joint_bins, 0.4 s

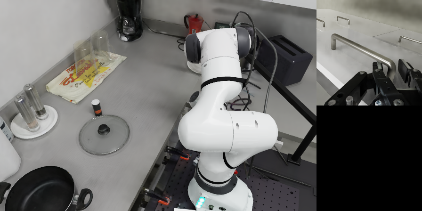R joints -65 64 -13 -111 -73 151 82, -10 -466 -104, -62 -12 -78, 77 11 -63, 32. Camera -7 456 984, 29 -64 -71, -91 -41 0

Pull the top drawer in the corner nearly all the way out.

129 129 128 128 127 128 130 93
